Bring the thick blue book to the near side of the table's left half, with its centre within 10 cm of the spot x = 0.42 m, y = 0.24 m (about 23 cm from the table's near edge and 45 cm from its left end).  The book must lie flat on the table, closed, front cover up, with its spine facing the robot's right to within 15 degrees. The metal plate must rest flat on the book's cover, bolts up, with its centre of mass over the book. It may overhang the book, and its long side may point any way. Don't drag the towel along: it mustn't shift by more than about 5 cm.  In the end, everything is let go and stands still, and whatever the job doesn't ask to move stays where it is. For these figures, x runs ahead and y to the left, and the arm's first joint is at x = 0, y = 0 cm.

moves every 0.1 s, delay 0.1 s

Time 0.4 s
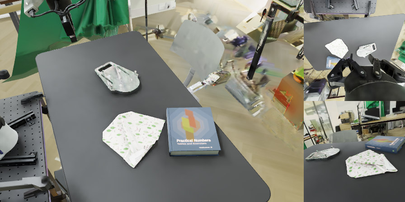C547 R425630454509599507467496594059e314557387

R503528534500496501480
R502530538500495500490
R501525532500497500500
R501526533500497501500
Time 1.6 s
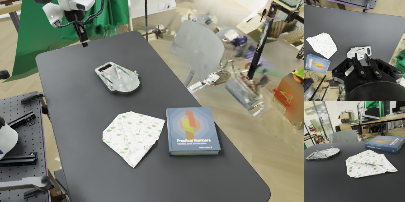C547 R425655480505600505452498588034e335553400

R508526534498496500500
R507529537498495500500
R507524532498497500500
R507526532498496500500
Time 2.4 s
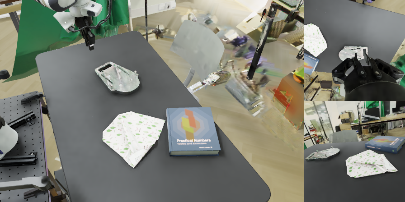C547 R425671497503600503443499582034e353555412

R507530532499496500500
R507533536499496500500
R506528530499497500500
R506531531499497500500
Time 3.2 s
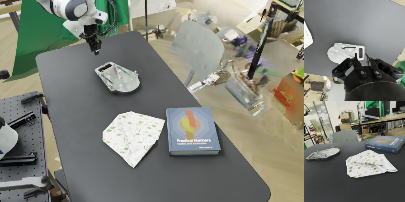C547 R426690513501600501436500577034e369564425

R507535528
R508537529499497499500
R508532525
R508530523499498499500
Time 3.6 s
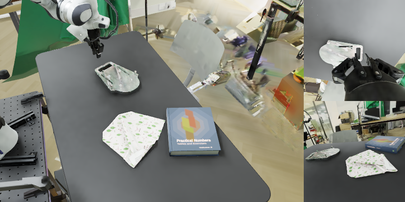C547 R425700520499600500433500574034e375570431

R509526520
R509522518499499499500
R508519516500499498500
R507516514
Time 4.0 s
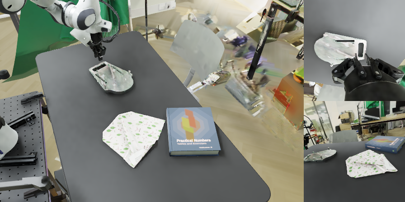C547 R426708525498600499431499572034e380576437

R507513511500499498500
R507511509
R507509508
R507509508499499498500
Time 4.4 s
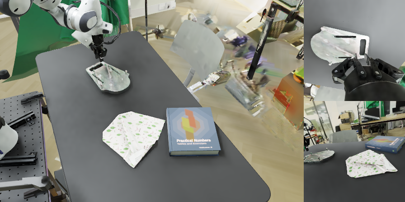C547 R426711527498600500430499572034e382580439

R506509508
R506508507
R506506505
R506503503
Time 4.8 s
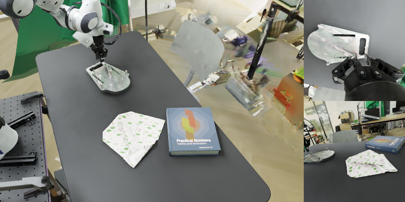C547 R426714529498600500430499571034e383581440

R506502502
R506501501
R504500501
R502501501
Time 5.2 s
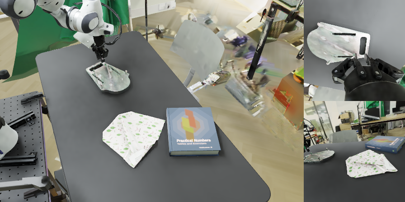C547 R427714529499600499429500571034e383582441

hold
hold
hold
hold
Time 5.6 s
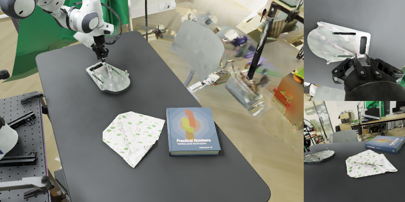C547 R427714530500600499430501571034e382582442

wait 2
R487506503
R474512507
R475511507
R473516507
R476518505
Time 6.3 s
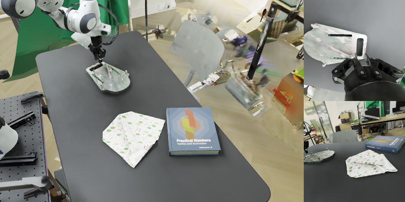C547 R422717532499600498430501571034e382583443

R479519502
R486514500
R492514498
R497513498
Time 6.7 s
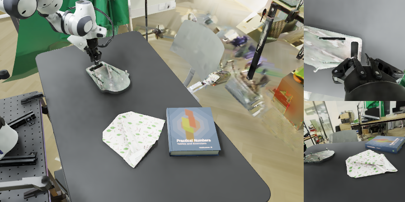C547 R416722533499600498430501571034e381585446

R499514497
R499513498
R498512498
R498511499
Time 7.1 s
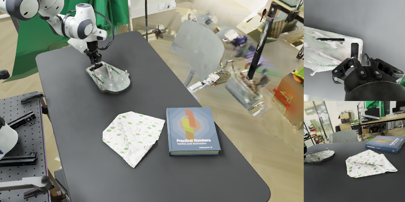C547 R416725533499600498430501571034e382587447

R498510500
R498510500
R499507501
R499505501
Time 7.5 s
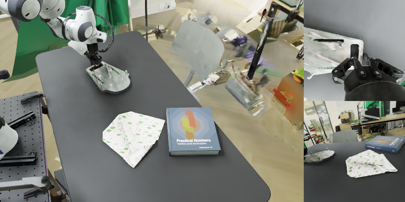C547 R416728533499600498430501571034e382588448

R500502501
hold
hold
R500500501501501500466
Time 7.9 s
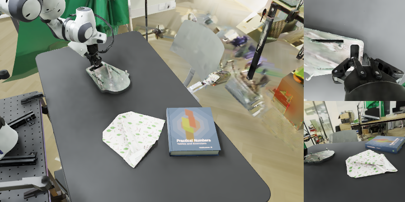C547 R416729533499600498430501571034e382589448

R500500501501501500466
R500500500501500500469
R499500500501500500480
R497500501501500500484
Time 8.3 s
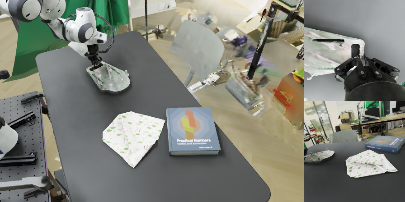C547 R416729533500600498430501572016e382589448

R497500501501500500484
R497500501501500500484
R497500501
R497500501
R497500501
R497500501
R497500501
R497500501
R490497510502500501490
R482494518503501502490
R473493530503501502490
R465493540502501502490
R467494539502501502490
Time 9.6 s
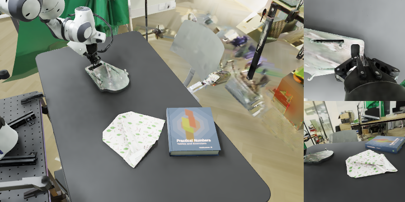C547 R413729536500600499430501572016e381590450

R467494542502502502490
R469494543501502503490
R475494537500503503490
R473494539500503503490
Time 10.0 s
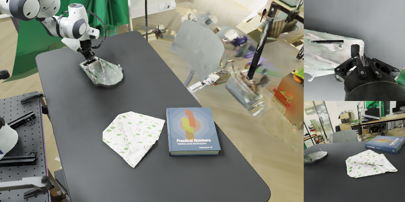C547 R404729545500600501431500572016e377592454

R471494541500503503490
R473494537499502503490
R471494539499502503490
R469494541499502503490
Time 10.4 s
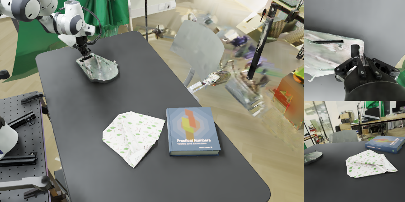C547 R397729554500600501431499573016e374595458

R473494537499502503490
R472495538499502503490
R474495536499503503490
R477496533499503502490
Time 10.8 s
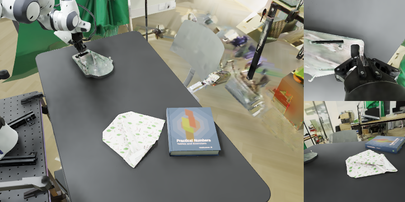C547 R389729565500600501432499573016e370601463

R480497530498502502490
R482498526498502502490
R485499522498502502490
R488500519498502502490
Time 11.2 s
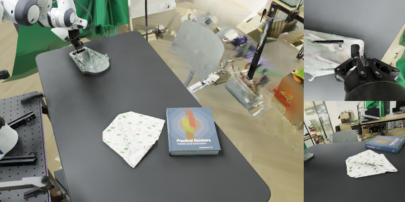C547 R384729571501600501432500574016e368605466

R490500516498502502490
R490501514498502502490
R490501513
R489501513
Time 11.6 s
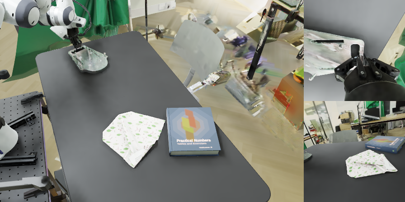C547 R382729574502600500433501574016e366608468

R489501512
R490501510
R492501507
R494501505
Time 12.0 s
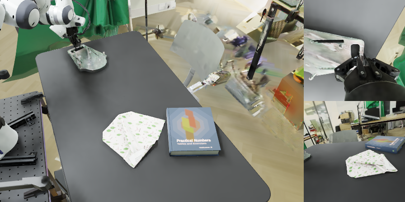C547 R380729576502600500433501574016e365610469

R494501504499501502490
R495501503499501502490
R495501503499501502490
R495501503499501503490
R495501503499501503490
R496501502499501503518
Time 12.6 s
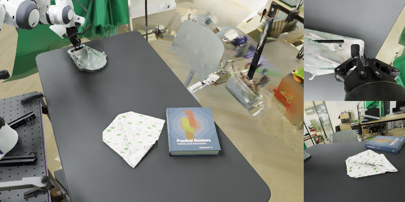C547 R380729577502600500433501574016e364611470

R498501501499501502518
R498501500499501502518
R501501497499500501509
R505484495
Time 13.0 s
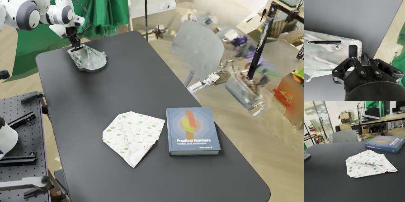C547 R378730578500600500434500575034e364612470

R506469494
R507454493
R508441490
R510436485
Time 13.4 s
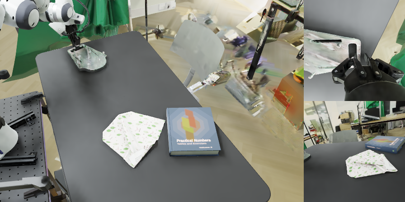C547 R379723580500600501435500576034e364609469

R511436478
R509455475497498501500
R507474474496498501500
R504489475496497501500
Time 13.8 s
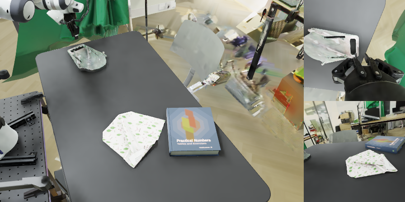C547 R381709580501600502436499577034e363602467

R502497478497497502500
R502498480497497502500
R503496482498497501500
R503495484498498501500
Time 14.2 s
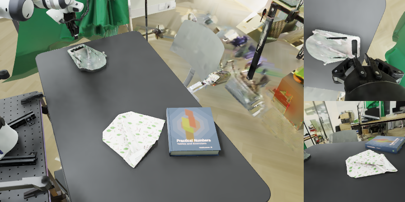C547 R382708578500600500435500576034e364600465

R501497486
R498500490
R497503494
R497504498
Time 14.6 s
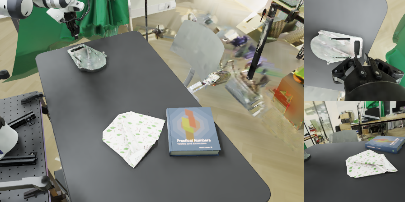C547 R383706574500600499434500575034e365597464

R499503500
R501502502
R501501503
R502500503
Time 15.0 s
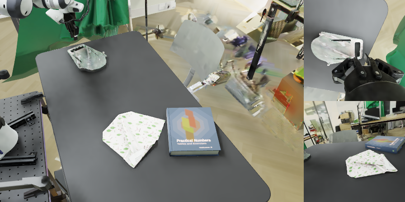C547 R382707574499600498434501575034e365596463

R502500503
R501500503
R501500503
R501500503
R501500504
R501501503
R501501503
R501502502
R501503502
R500503501
R500503501
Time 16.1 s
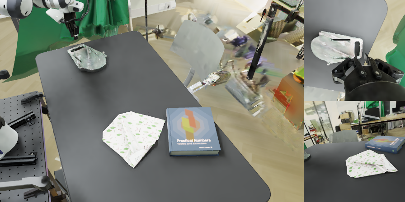C547 R382706574500600499434501575034e365596463

hold
hold
hold
hold
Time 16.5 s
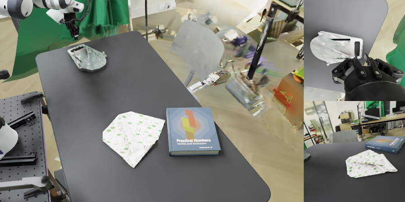C547 R382707574500600499434501575034e365597464

hold
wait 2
R510500488500504500540
R519500476500508499540
R527500465500511499540
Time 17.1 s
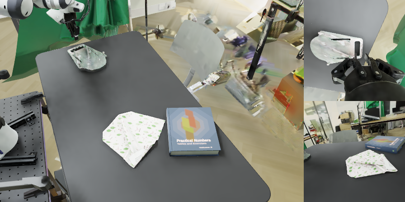C547 R383707574500600498435501576042e365597463

R523499466500510499540
R523496461501510499532
R522495458501511499523
R524495454501512499513
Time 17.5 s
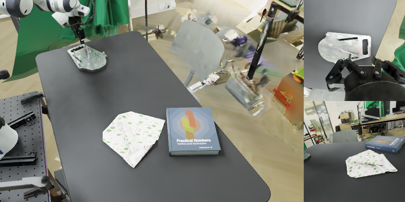C547 R393709566500600498444502583084e367593460

R518494460501510499500
R519494459501511499500
R519495457501511499500
R522496454501513498500
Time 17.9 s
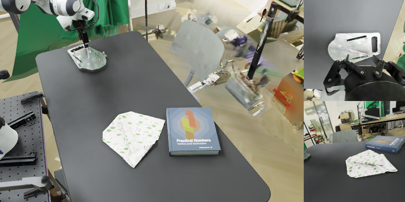C547 R401709556501600497453503588088e369588456

R517496460501510499500
R517495459502510499500
R518495459502511499500
R521495455502512498500
